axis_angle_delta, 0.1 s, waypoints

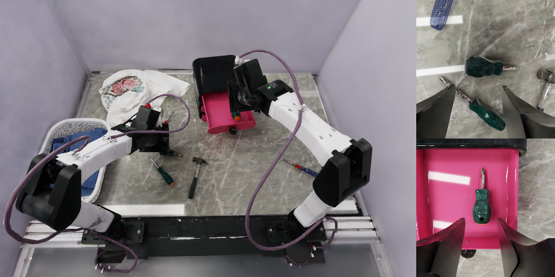R 389 -120 218, 68 11 -73, 17 -99 0, 46. L 296 170 76, 49 -16 -86, -6 -99 15, 61. Camera -123 9 860, 50 -2 -86, -2 -100 2

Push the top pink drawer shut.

right position: -0.8 -0.5 0.9; rotation: -0.27 -0.28 -0.92 0.3; gripper: 4.6
left position: 0.7 -0.4 0.5; rotation: -0.07 -0.27 -0.96 11.8; gripper: 6.1
